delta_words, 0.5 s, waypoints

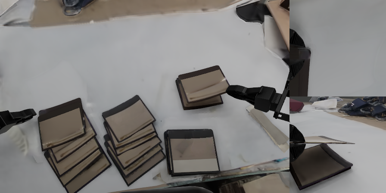R 341 596 331, -71 44 55, 41 89 -17, 3. L -478 674 257, 26 78 57, 79 -51 34, 22. Camera 720, 0 89 45, 100 0 0

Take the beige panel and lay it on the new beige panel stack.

R right 1 down 29 near 1 tipaway 0 close 3 L right 0 tipaway 0 open 1
